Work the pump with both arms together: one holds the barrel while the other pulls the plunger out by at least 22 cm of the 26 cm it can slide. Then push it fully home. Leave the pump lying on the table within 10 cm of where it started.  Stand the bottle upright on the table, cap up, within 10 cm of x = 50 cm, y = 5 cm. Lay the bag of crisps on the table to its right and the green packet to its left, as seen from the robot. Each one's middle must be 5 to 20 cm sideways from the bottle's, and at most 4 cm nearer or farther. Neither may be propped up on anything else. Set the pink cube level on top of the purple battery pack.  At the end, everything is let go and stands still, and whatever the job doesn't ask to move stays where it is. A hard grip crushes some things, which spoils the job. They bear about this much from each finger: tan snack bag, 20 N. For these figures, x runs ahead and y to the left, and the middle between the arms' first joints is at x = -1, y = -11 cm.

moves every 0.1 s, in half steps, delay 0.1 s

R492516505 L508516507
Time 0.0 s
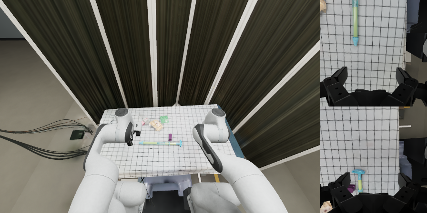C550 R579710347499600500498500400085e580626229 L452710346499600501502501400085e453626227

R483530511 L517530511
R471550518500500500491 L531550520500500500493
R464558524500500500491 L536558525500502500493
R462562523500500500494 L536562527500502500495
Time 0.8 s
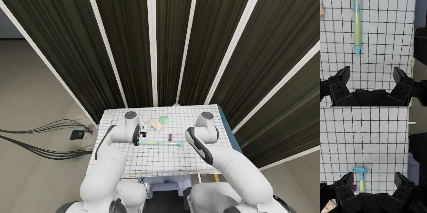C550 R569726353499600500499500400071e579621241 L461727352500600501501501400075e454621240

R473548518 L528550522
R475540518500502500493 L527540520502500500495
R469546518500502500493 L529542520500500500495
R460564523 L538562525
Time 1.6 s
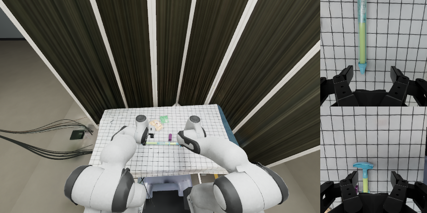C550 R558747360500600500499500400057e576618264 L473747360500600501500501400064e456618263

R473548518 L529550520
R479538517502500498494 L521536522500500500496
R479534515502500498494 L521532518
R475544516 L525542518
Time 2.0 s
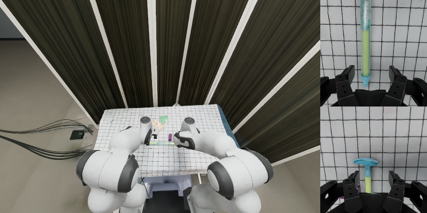C550 R552756363500600500499500400051e574619276 L478757363500600500500500400060e458619276

R481536517 L523538516
R487522513 L513524513
R487516507 L511516511
R490516505 L509516509
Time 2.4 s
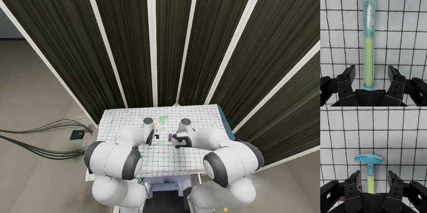C550 R548763366500600500499500400049e573621285 L482763366500600500500500400058e459621285

R491514507 L510514507
R492514505 L508512507
R492514505 L510512507
R492514505 L510514507
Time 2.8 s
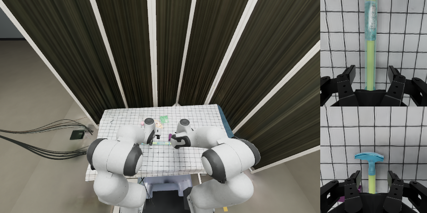C550 R546766366500600500499500400049e572622288 L483766367500600500500500400058e460622288

R494512506 L510514507500502500500
R496506504 L506508504
R498502502 L502502504
hold
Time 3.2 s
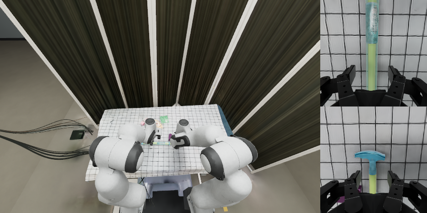C550 R545768367500600500499500400049e572623291 L485768368500600500499500400058e460623291

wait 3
R498514502 L500512500
R496524504 L498524500
R496536506 L498538502
R498534506 L498536502
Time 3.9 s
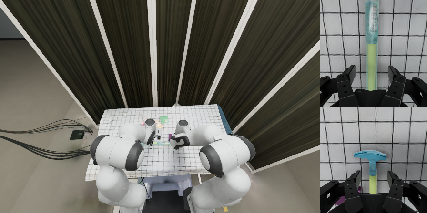C550 R545771367500600500499500400049e571624294 L484771368500600500499500400058e460624293

R500530504 L500530502
R498524502 L500522502
R498518502 L500518502
R500512504 L500514502
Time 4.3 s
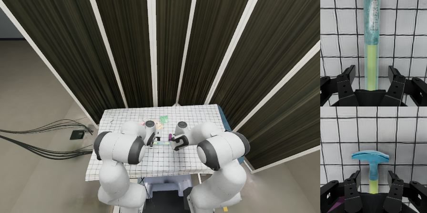C550 R544776368500600500499500400049e571626299 L484776368500600500499500400058e461626298

R502512502 L502512502
R502512502 L502512500
R500514500 L500516500
R500514502 L500516502
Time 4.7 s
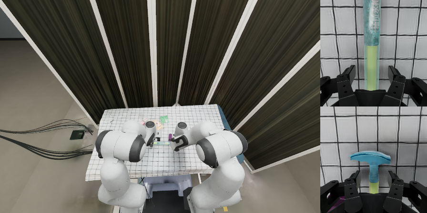C550 R544779368500600500499500400049e570628302 L484779368500600500499500400058e461627301

R502508502 L500510502
hold
hold
hold
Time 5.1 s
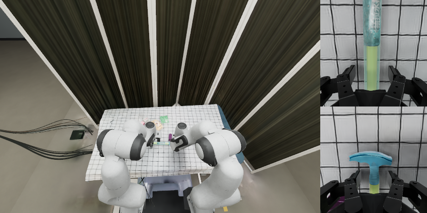C550 R544781368500600500499500400049e570629303 L484781368500600500499500400058e461628303

hold
R500500500500498500460 L500498500500498500460
R500500498500498500460 L500500500500498500460
R500500498500500500460 L500500500500500500460
R500500500500500500465 L500500498500500500460
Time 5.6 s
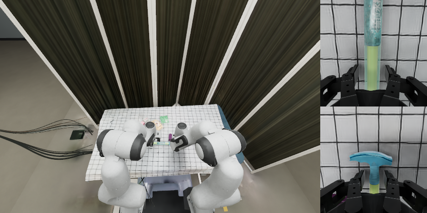C550 R544781368500600500499500400031e570629303 L484781368500600500499500400042e461628302

R500500500500500500475 L500500498500500500463
R500502500500500500484 L500500500500500500471
R514502499500500500484 L500500500500500500474
R528502500500500500484 L500500500500500500474
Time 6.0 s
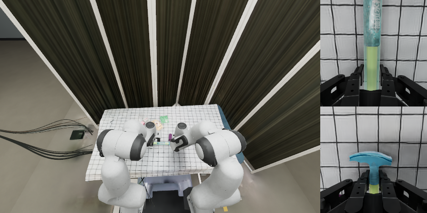C550 R544781368500600500499500400016e570628303 L484781368500600500499500400026e461628302

R556502500 L500500500500500500474
R572500501
R568500501
R562500500
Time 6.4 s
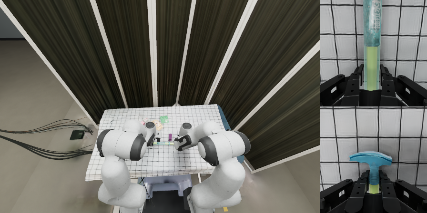C550 R554781368500600500499500400016e573628303 L484781368500600500499500400026e461628302

R562500500
R572500501
R574500501
R570500501
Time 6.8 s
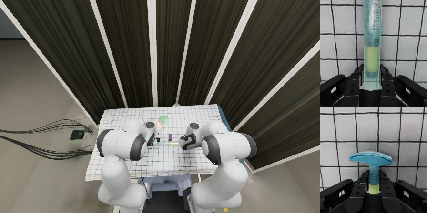C550 R569781368500600500499500400016e578627302 L484781368500600500499500400026e461628302

R568500501
R570500501
R570500501
R568500501
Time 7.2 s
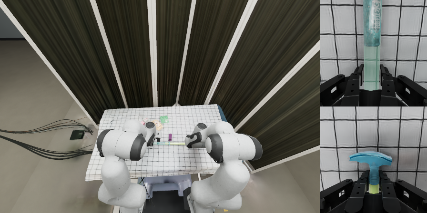C550 R584781368500600500499500400016e582627301 L484781368500600500499500400026e461628302

R540500503
R532500504
R532500504
R544500503
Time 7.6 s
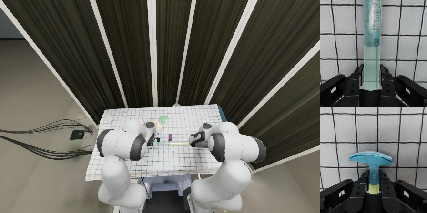C550 R593781368500600500499500400016e585627301 L484781368500600500499500400026e461628302

R538500503
R524500504
R518500503
R518500503
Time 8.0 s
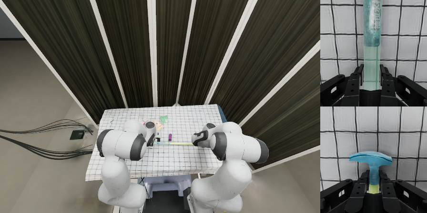C550 R600781368500600500499500400016e588627301 L484781368500600500499500400026e461628302

R516500503
R516500503
R518500503
R516500503
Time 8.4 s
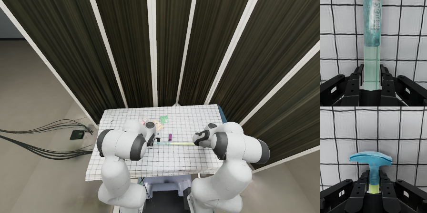C550 R603781368500600500499500400016e589628301 L484781368500600500499500400026e461628302

R508500503
R502500502
hold
hold
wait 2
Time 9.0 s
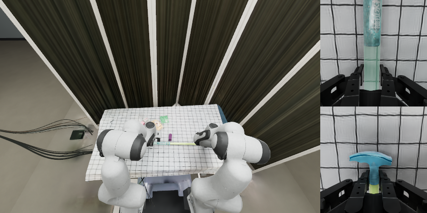C550 R604781368500600500499500400016e589628301 L484781368500600500499500400026e461628302

R488500503
R472500502
R444500502
R428500501
R434500499
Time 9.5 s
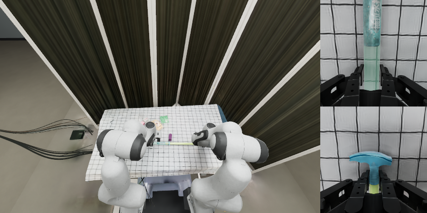C550 R597781368500600500500500400016e587628302 L484781368499600500500500400026e461628302

R438500500
R436500499
R428500499
R428500499
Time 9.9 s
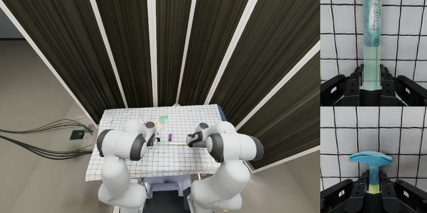C550 R583781368500600500500500400016e582627302 L484781368499600500499500400026e461628302

R432500499
R432500499
R428500499
R430500501
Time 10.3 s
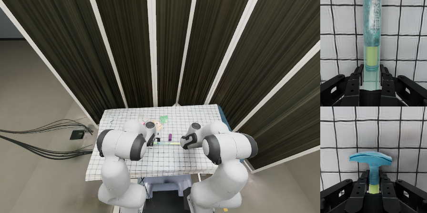C550 R569781368500600500499500400016e578627302 L484781368500600500499500400026e461628302

R432500501
R434500501
R442500500
R450500500
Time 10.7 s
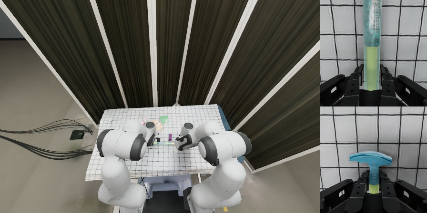C550 R555781368500600500499500400016e573628302 L484781368500600500499500400026e461628302

R462500501
R480500501
R482500501
R482500499
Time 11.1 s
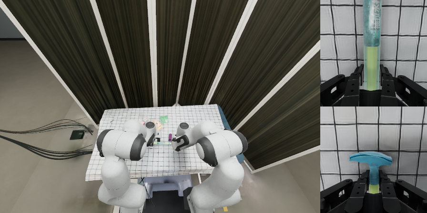C550 R548781368500600500499500400016e571628303 L484781368500600500499500400026e461628302

R478500500
R482502499
R488502499
R486502499
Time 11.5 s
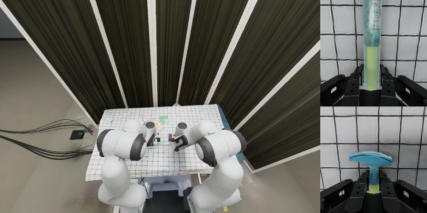C550 R545781368500600500499500400016e569628303 L484781368500600500499500400026e461628302

R484502499
R486502499
R490502499
R492502497
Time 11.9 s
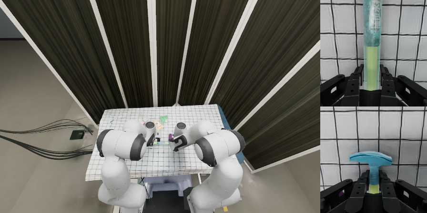C550 R543781368500600500499500400016e569629303 L484781368500600500499500400026e461628302

R492502497
R492502497
R492502497
R492502497
R492502497
R492502497
R492500497500500500526 L502500500500500500524
R492500497500500500526 L502500500500500500524
R492500497500500500526 L502500500500500500524
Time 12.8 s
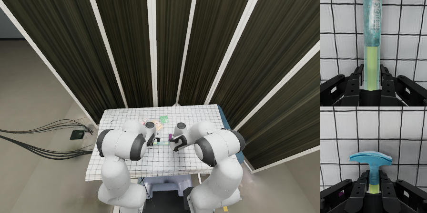C550 R542781368500600500499500400021e569629303 L484781368500600500499500400030e461628302

R500500498500500500517 L500498502500500500517
R506482500500500500508 L498482502500500500509
R504464500 L498468502
R509424491 L493440510500496500500
